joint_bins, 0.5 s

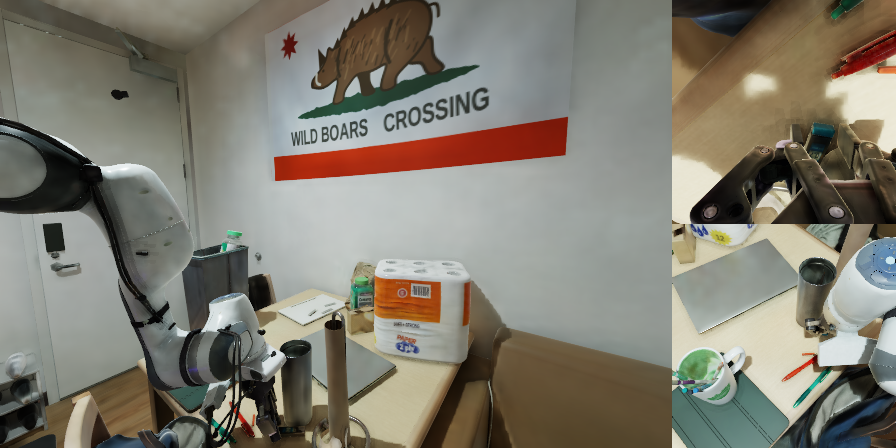R joints -15 33 -1 -128 -47 173 65, 553 -121 19, 20 -16 -97, 60 80 -1, 38. Camera 224 -624 575, 74 66 -11, 67 -75 -2

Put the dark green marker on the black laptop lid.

127 128 129 129 127 128 129 109
